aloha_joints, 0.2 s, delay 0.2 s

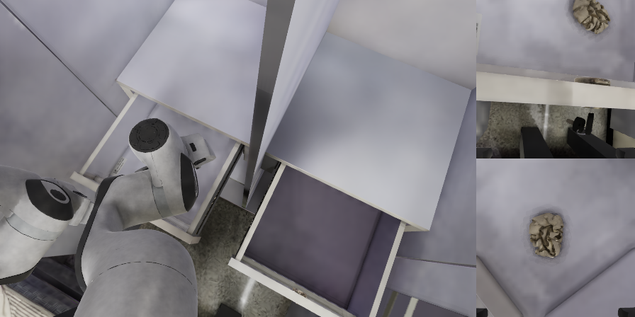R joints 26 43 9 -101 -10 143 33, 542 159 44, 0 0 -100, 79 -61 0, 78. L joints -4 21 18 -150 -69 156 119, 354 322 18, 7 -27 -96, 8 -96 27, 77. Camera 460 -56 758, 25 13 -96, 46 -89 0
[-0.067, 0.364, 0.307, -2.621, -1.200, 2.729, 2.077, 0.98, 0.446, 0.749, 0.158, -1.763, -0.180, 2.503, 0.578, 1.00]

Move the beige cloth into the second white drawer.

[-0.008, 0.348, 0.289, -2.645, -1.184, 2.720, 2.157, 0.99, 0.494, 0.926, 0.155, -1.567, -0.199, 2.472, 0.575, 1.00]
